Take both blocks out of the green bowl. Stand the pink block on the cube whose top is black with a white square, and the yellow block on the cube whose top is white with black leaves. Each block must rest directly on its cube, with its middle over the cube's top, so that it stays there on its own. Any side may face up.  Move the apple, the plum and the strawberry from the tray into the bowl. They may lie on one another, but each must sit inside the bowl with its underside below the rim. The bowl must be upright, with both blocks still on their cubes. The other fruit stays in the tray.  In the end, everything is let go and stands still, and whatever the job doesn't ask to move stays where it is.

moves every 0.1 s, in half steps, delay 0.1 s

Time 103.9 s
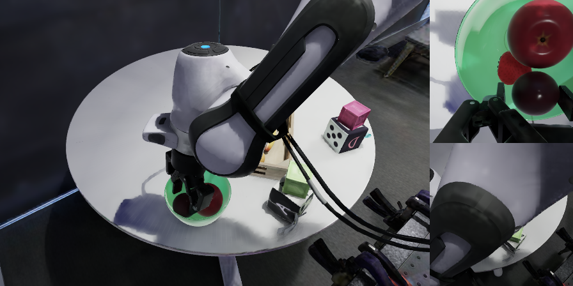C546 R484634336485598490561501421065e578494316

R504384494
R509386495
R512398493
R515438490
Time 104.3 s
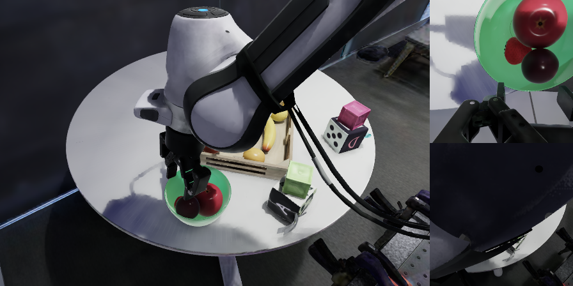C546 R483619336484598491561502421065e583488313

R513472489494500496500
R510496488494500496500
R507504491494500496500
R505504492495500498500
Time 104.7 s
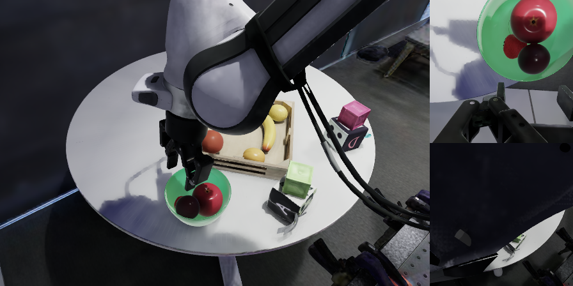C546 R484615336485599491562502421065e586484310

R502502493495500498500
R500500494
R499500496
R495498498
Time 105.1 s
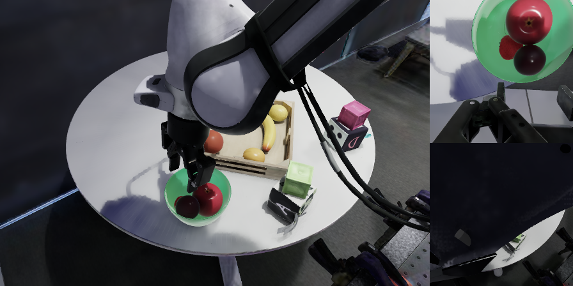C546 R485615335486598490562500421065e586484310

R494498500
R494498502
R494500502
R496500501
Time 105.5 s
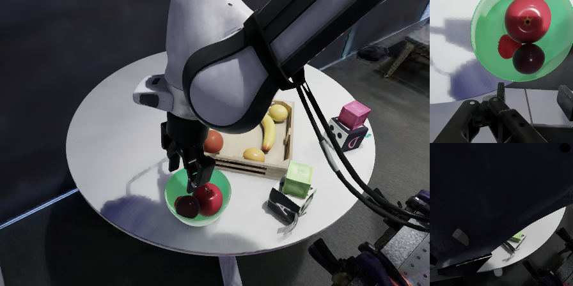C546 R485615335486598489562500421065e586484310

hold
hold
hold
hold
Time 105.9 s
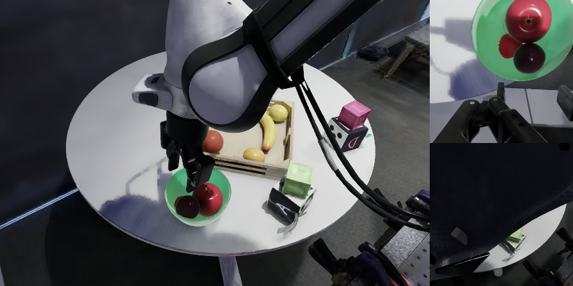C546 R485615335486598489562500421065e586484310

hold
hold
hold
hold
